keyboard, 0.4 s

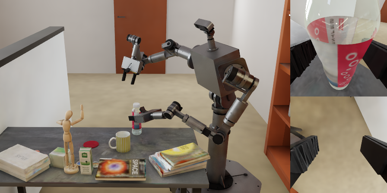R -121 692 2223, -25 96 -11, -81 -15 56, 72. L -55 781 1792, -61 34 72, 76 -1 65, 72. Camera 894, 0 34 94, 100 0 0

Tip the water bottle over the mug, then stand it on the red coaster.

L> f1 w3 x26
